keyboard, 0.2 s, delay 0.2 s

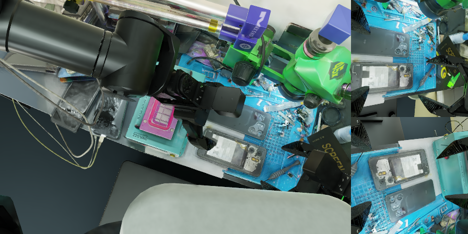R 230 800 46, -49 80 34, 57 0 82, 92. L 112 769 136, 54 83 -17, -32 1 -95, 92. Camera 838, 0 98 20, 100 0 0

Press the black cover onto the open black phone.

R> a2 f1 q3 L> d4 f3
